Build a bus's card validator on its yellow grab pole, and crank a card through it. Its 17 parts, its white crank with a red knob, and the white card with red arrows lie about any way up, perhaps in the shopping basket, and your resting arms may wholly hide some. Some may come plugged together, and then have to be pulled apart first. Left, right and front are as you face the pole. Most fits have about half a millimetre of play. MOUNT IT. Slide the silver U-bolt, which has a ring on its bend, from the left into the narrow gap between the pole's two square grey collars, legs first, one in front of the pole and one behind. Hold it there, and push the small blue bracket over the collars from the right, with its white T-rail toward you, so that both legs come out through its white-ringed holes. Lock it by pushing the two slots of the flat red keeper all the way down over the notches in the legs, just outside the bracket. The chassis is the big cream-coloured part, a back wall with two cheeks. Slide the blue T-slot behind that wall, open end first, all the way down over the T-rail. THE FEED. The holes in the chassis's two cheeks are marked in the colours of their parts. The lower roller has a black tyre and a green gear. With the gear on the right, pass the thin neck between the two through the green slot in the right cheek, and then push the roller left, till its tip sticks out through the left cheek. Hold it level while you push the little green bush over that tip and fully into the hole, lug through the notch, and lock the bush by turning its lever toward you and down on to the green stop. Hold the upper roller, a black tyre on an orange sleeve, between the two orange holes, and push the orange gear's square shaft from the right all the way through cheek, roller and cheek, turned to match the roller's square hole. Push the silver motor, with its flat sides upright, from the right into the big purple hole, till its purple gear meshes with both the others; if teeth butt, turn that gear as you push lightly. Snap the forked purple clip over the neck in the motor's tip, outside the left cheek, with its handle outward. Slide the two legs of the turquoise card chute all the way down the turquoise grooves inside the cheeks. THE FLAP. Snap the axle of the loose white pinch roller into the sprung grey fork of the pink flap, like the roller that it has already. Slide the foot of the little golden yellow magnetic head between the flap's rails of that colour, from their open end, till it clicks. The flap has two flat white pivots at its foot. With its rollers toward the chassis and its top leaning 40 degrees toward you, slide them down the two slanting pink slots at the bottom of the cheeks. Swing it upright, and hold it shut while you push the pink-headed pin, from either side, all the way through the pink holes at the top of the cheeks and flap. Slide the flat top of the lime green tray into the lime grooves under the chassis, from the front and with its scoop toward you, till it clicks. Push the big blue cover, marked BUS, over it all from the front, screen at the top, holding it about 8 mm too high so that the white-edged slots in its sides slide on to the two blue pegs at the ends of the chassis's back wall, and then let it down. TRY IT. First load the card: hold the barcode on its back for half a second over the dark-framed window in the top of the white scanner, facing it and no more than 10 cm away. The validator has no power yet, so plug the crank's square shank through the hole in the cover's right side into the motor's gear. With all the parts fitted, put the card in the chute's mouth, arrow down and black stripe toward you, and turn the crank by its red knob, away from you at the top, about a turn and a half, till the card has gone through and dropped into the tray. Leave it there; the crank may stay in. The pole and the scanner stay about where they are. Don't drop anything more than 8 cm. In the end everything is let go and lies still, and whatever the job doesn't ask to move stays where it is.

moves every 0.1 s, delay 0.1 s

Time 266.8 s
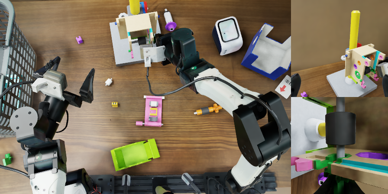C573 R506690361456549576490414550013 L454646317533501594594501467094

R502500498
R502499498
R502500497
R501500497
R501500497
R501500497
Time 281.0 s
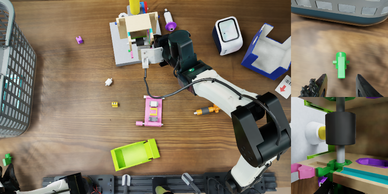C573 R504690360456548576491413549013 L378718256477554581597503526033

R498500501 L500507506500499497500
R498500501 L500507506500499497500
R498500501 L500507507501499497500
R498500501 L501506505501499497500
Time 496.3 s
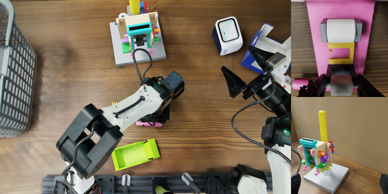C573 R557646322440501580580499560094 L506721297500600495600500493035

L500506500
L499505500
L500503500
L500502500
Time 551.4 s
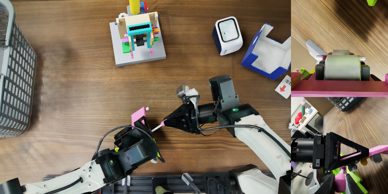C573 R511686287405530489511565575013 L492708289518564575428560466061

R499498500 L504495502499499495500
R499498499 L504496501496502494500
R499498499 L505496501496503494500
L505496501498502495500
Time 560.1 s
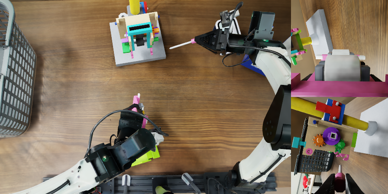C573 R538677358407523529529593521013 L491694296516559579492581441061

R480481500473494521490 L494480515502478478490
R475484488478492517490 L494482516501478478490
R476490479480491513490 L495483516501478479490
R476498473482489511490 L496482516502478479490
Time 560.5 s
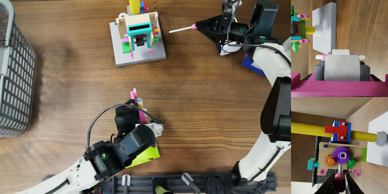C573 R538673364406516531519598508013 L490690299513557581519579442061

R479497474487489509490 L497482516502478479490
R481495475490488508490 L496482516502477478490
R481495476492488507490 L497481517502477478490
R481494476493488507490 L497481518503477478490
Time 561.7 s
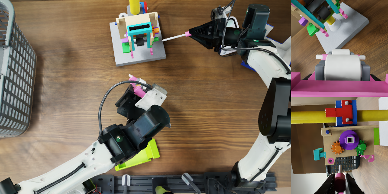C573 R532673357402511519510599498013 L495680311500552585583547471061

L502485523505478478490
L502486523505478478490
L502487524506478478490
L502487525506478478490
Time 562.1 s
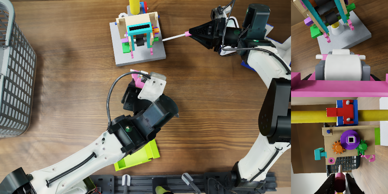C573 R532673357402510520510599499013 L497677317496551586595529488061

L501490527507478479490
L502492529507478478490
L499498529507481482490
L497501527506484485490
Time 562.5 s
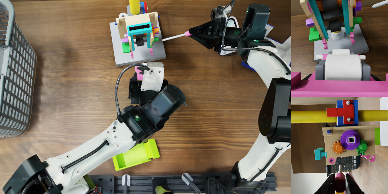C573 R532673357402510520510599499013 L500677324491549587599509505061

L495503523505487490490
L495500518504490493490
L495500515503493496490
L494499514503494498490
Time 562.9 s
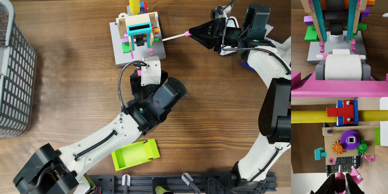C573 R532673357402510520510599499013 L500680329488548587599500513061

L494501514502495499490
L495503513502496500490
L495503512502497500490
L495505511
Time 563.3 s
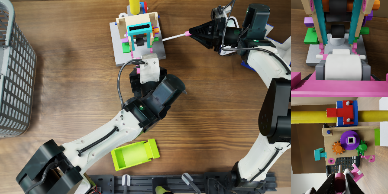C573 R532673358403511520511599499013 L499681331488547588599497515061

L494506509
L494507506499498503490
L494506504499498503490
L495505504499498503490
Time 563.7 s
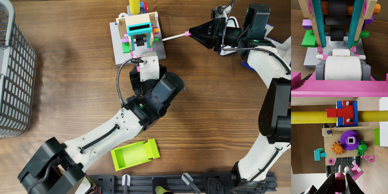C573 R532673358403511520511599499013 L499681333488546588599496516061

L494505504499498503490
L494504504499498503490
L495502503
L497500502
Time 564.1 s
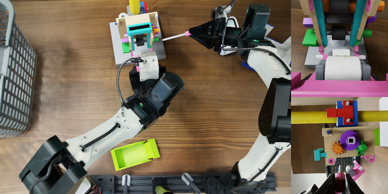C573 R532673358403511520511599499013 L498682333486547587599498517061

L498499502
L499498502
L499497501
L500496501
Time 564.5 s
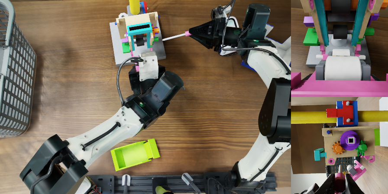C573 R532673358403511520511599499013 L498683333486548587599499517061

L500496501
L500497501
hold
hold
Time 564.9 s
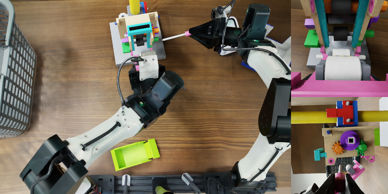C573 R532673358403511520511599499013 L498682334485547587598499517061

hold
L500502502
L500504504
L500504504
L501506504
L501506504
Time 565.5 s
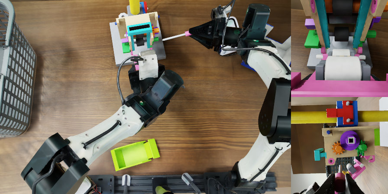C573 R532673358403511520511599499013 L498683335484547587598500518061

L501507504
L500508504499500500490
L501507502
L501505501
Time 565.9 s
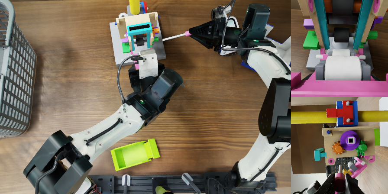C573 R532673358403511520511599499013 L497685336483547587598500519061

L502502501
L502501501
L502501501
L502501501
L502501501
L502501500
L502501500
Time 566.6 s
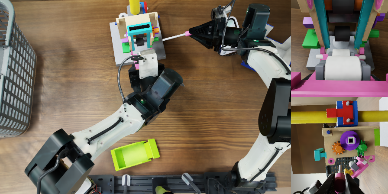C573 R532673358403511520511599499013 L497685336483547587598500519061

hold
hold
hold
hold
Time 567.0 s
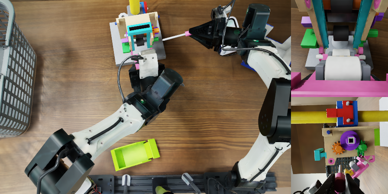C573 R532673358403511520511599499013 L498685336484547587598500518061

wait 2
L499501501
L499502502
L499504502
L499505501
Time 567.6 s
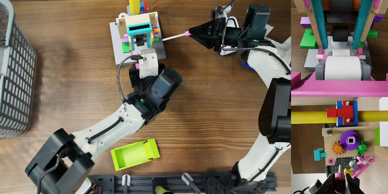C573 R532673358403511520511599499013 L498685337484547587598499518061

L499505501
L498505502
L498507502
L497508504
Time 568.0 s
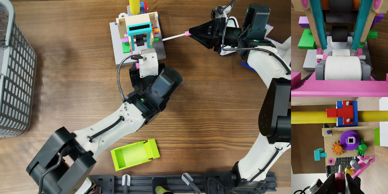C573 R532673358403511520511599499013 L498686337485546587598498518061

L497510505
L497512506
L496513508
L496515509
L496515509
L496514509
L495514509
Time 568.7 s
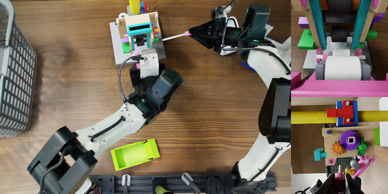C573 R532673358403511520511599499013 L498686337484545588598499518061

L494514509
L494514509
L494514509
L494514509
L494514509
L494514509
L494514509
L494514509
L494514509
L494514509
L495511506
L496508502
L496505500499500500490
L497502499
L497501497
L497500496
L498500497
L498500497
L497501497
L497502498
L496502498
L496502499
L496503499
L496502498
L496502498
L496503498
L496503499
L496503498
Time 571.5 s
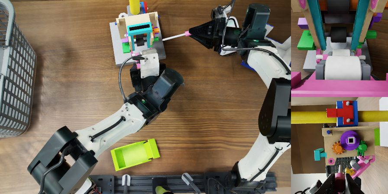C573 R532673358403511520511599499013 L498686337484545588598499518061

L497503498
L497503498
L497503499
L498502499
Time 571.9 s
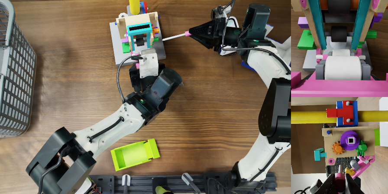C573 R532673358403511520511599499013 L498686337486546587599498517061

L498501499
L498501499
L498501499
L498501499
L498501499
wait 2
L498500499
L498500499
L497500499
L499499501
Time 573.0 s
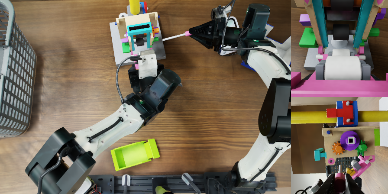C573 R532673358403511520511599499013 L497686337485546587598499517061

L499500501
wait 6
L500500501
L500501501
L499501502
L500502502
L500503503
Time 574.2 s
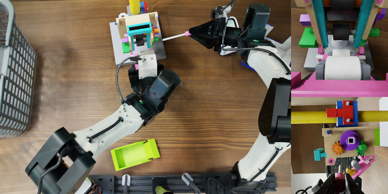C573 R532673358403511520511599499013 L497686337485546587598499517061

L500504503
L500504504
L500505504
L500506504
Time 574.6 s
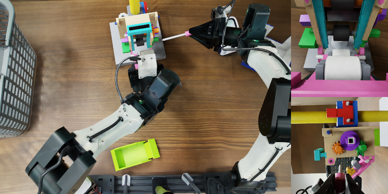C573 R532673358403511520511599499013 L497687337485546588598498517061

L499506505
L499506505
L499506505
L500506505
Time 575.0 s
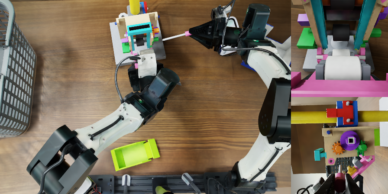C573 R532673358403511520511599499013 L497688338485546588598498517061

L500506505
L499505504
L500504503
L500503502
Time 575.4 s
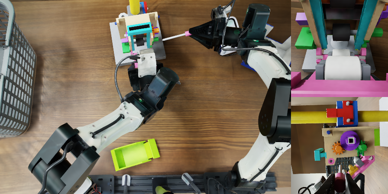C573 R532673358403511520511599499013 L497689339485546588598498517061

L500503502
L500503502
L500503502
L500503502
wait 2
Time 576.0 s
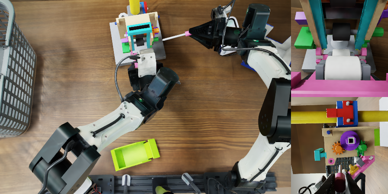C573 R532673358403511520511599499013 L497689339485546588598499517061

L500500502499499501508
L500499502
L500498503
L500497503
L500495505
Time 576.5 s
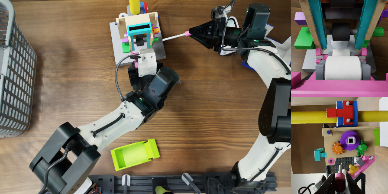C573 R532673358403511520511599499013 L497689339485546587598499517061

L499493506499500499500
L499491507
L499489509
L498488510499500499500
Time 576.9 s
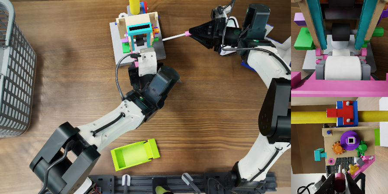C573 R532673358403511520511599499013 L497689339485548587598500517061

L498487512
L498486513499500499500
L498485515
L497485516
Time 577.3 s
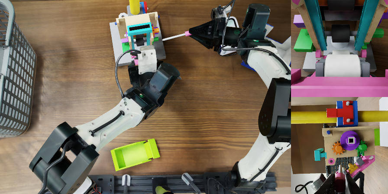C573 R532673358403511520511599499013 L497688340485550585599501517061

L497486516
L497488514500499498500
L497489513
L497491511
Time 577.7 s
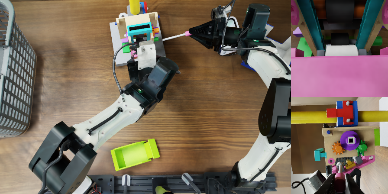C573 R532673358403511520511599499013 L497686343486551585599501516061

L498492510
L498492509
L498492508
L498493508
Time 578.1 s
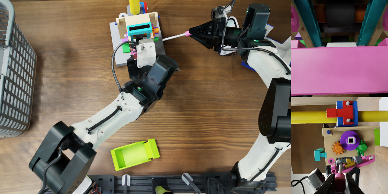C573 R532673358403511520511599499013 L496685344486551585599500516061

L498493507
L498494506
L498494505
L499495504
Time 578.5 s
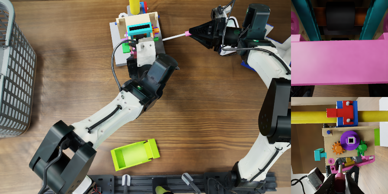C573 R532673358403511520511599499013 L496685345486551585599500516062

L499495503
L499496502
L500497500
L500497500
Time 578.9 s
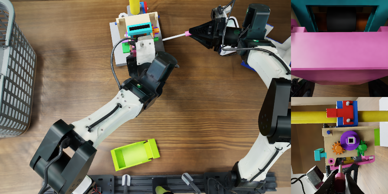C573 R532673358403511520511599499013 L496684345486551585599499517061

L500497499
L500497499
L500498499
L500497499
L500498499
L500498499
L500498499
L500498499
R499498499500501501490 L500497501
R498496499500502502490 L500497502
R497498496495503504490 L499496503
R496502492490504505490 L499495504
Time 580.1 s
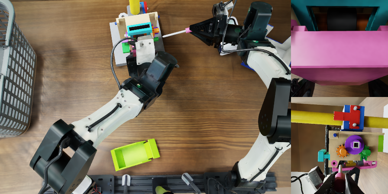C573 R532670359403507522510599509013 L496684346485551585598499517061

R495501491488504505490 L498494505
R494500492487504505490 L498493506
R493498493488504505490 L497493507501498499500
R493498494489504505490 L497492507
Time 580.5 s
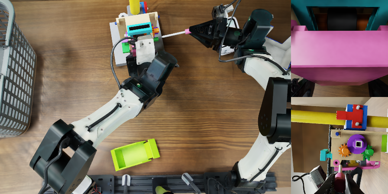C573 R532670358403504523505600507013 L496684346485552584598500517061

R493499495490504504490 L496491508503498499500
R492500495491503502490 L496491508503498499500
R491501496492503501490 L496491508503498499500
R491499496495502501490 L496491508503498499500
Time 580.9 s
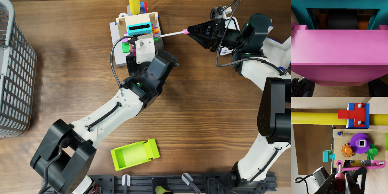C573 R530670357403503524503600502013 L496684346485552584598500517061

R492498495497502501490 L496491508503498499500
R492498495497502501490 L496491507503498499500
R492499495496502501490 L496492507503498499500
R491499495497502500490 L498494504
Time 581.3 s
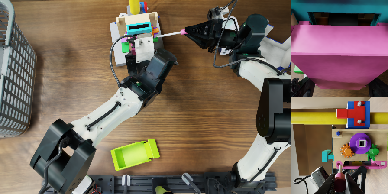C573 R528670357403502524503600501013 L495683347485551584598500518061

R493499495497502500490 L498494504
R495498495498503500490 L498494504
R497498496498503500490 L498494504
R498497496 L498494504
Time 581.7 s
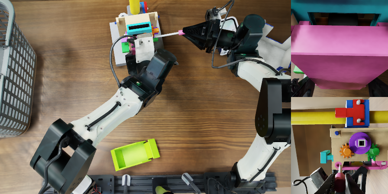C573 R527671357403503525503600499013 L495683347485551584598500518061

R498496495 L498494504
R498496495 L498494504
R498495496 L498494504
R498494498 L498494504
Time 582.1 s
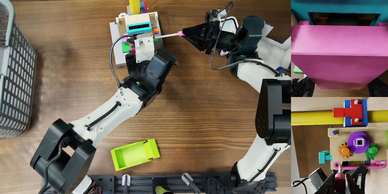C573 R526670356403503526503600498013 L495683347485551584598500518061

R499496499 L498494504
L498494504
L498494504
L498494504
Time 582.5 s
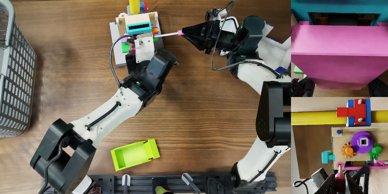C573 R526669356404503527503600498013 L495683347485551584598500518061

L498494504
L498494504
R499500499 L497493505502498499500
L496493506503498499500
R498500499 L496493506503498499500
R497499499 L496493506503498499500
R497499499500501500490 L496493505502498499500
R497498499 L496493505502498499500
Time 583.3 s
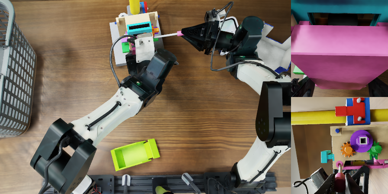C573 R525670356404503526503600497013 L495683347485551585598500518061

R497498500499501501490 L496493505503498499500
R497498500 L496493506503498499500
R496499500 L496493505502498499500
R495499500 L496493505502498499500
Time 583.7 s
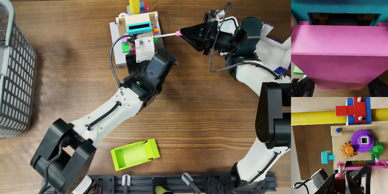C573 R525670355404503527502600496013 L495683347485551585598500518061

R495499499 L496493506503498499500
R494499499 L496493506503498499500
R494499498 L496493505502498499500
R494499498 L496493505502498499500
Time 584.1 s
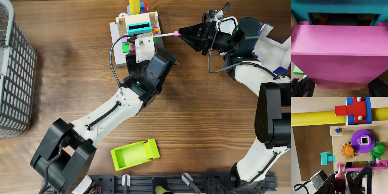C573 R523670355404503528502600495013 L495683347485551585598500518061

R494499498 L496493505503498499500
R494499498 L496493506503498499500
R496499499 L496493505502498499500
R497499499 L496493505502498499500
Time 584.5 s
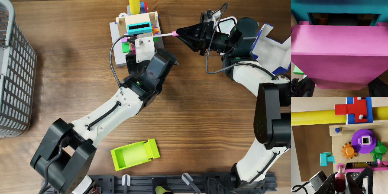C573 R521670355404503528502600495013 L495683347485551585598500518061

R498499499 L496493506503498499500
L496493506503498499500
L496493505502498499500
L496493505502498499500
L496493505503498499500
L496493505503498499500
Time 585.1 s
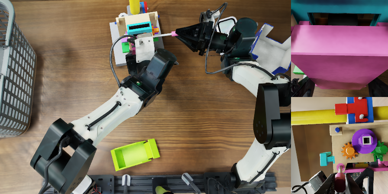C573 R521669355404503528502600496013 L495683347485551585598500518061

L496493505502498499500
L496493505502498499500
L496493505503498499500
L496493506503498499500
L496493505502498499500
R498500499 L496493505502498499500
R496500499 L496493506503498499500
R494500499 L496493505503498499500
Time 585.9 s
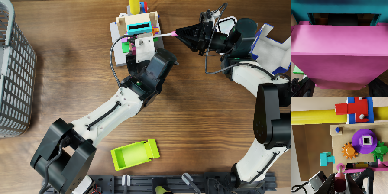C573 R521669355404503528502600496013 L495683347485551585598500518061

R494500499 L496493505502498499500
R493500499 L496493505502498499500
R492500498 L496493506503498499500
R490500498 L496493506503498499500
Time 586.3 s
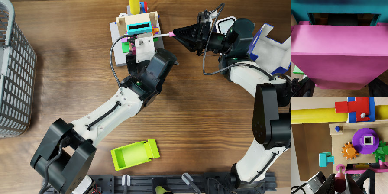C573 R519669355404503528502600497013 L495683347485551585598500518061

R489500498 L496493505502498499500
R489500498 L496493505502498499500
R490500498 L496493505503498499500
R490500498 L496493505503498499500
